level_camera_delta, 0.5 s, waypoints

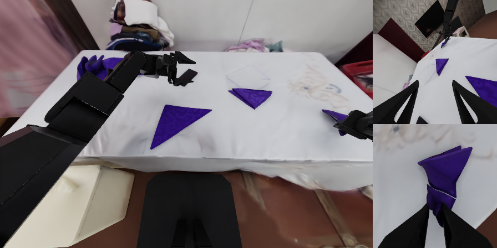R 633 395 213, 34 85 39, 74 2 -68, 24. L 23 284 406, 99 10 -6, -11 63 -77, 68. Base. Camera 450, 0 87 50, 100 0 0

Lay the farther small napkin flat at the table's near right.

R474521490501499501476 L500500500500500500499 B500500500
